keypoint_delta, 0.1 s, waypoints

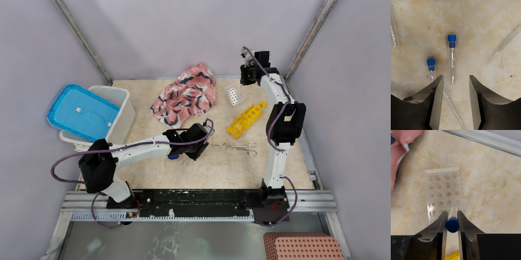R 235 711 695, -24 65 72, 95 0 32, 11. L -22 787 312, 36 87 32, 71 -3 -70, 32. Camera 859, -3 87 48, 100 3 0

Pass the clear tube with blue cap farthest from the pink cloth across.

R503527514514503503493502496 L500499500503500496497501503
